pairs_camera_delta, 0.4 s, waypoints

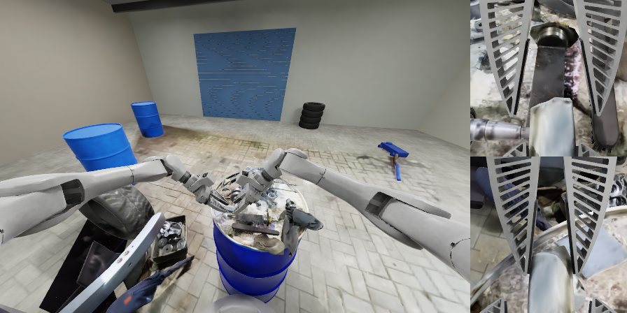R 2 251 675, -53 71 47, 8 -51 86, 58. L -50 256 686, 69 65 32, -9 51 -85, 33. Base. Camera 669, 0 -86 -51

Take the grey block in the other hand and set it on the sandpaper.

R: position x=-5 y=+6 z=+1 rotation rx=-0.2 ry=-0.1 rz=-0.1 grip=-1 | L: grip=-11 | base forward=+0 left=+0 turn_left=+0.0
